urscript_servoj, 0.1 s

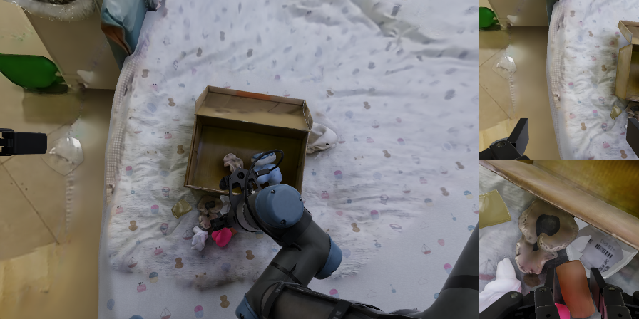R joints -37 -111 -132 -3 93 30, 413 52 40, 21 35 -91, 42 -88 -24, 35. L joints -46 -53 -110 -85 69 39, 377 349 460, 50 -1 -86, 0 -100 1, 88. Camera 118 9 921, 47 2 -88, 5 -100 0
servoj([-0.6460, -1.9441, -2.3034, -0.0457, 1.6165, 0.5207]) # right
rq_move(153) # right
servoj([-0.8037, -0.9264, -1.9175, -1.4749, 1.2117, 0.6840]) # left
rq_move(0) # left

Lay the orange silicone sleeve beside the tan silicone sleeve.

servoj([-0.6454, -1.9535, -2.3024, -0.0375, 1.6163, 0.5213]) # right
rq_move(255) # right
